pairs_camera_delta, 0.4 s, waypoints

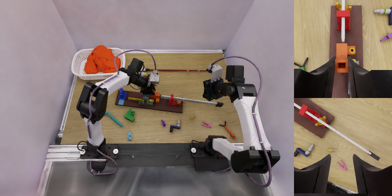R 317 -24 844, -28 -13 95, 90 -38 21, 43. L 42 -39 961, 84 35 41, -13 87 -47, 24. Camera 938, 1 -49 -87

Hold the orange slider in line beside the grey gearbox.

R: position x=+0 y=+0 z=+0 rotation rx=+0.0 ry=-0.1 rz=+0.0 grip=+1 | L: position x=+5 y=+2 z=+0 rotation rx=-1.6 ry=-0.1 rz=+0.6 grip=-24
